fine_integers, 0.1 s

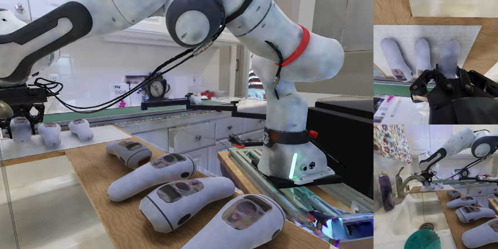R 793 -145 59, 11 -34 -94, 89 45 -6, 53. Camera 400 591 237, -16 -96 -22, -99 17 0
79309,-14533,5852,14773,24337,-3374,5311

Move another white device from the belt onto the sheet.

80530,-14760,3790,14803,24272,-3016,1320
